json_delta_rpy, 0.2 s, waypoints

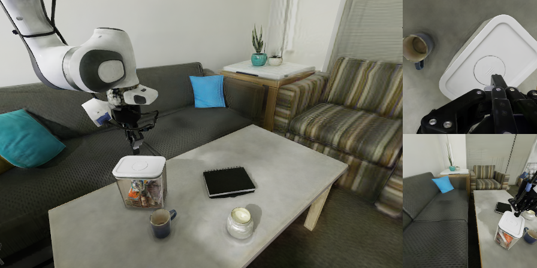R 547 189 221, -1 2 -100, 19 98 1, 0. Camera 298 -333 572, 64 60 -48, 67 -74 -2

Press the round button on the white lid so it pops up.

{"arm": {"position": {"x": 9.9, "y": 0.4, "z": -16.6}, "rotation": {"roll": -0.7, "pitch": -0.9, "yaw": -0.3}}}
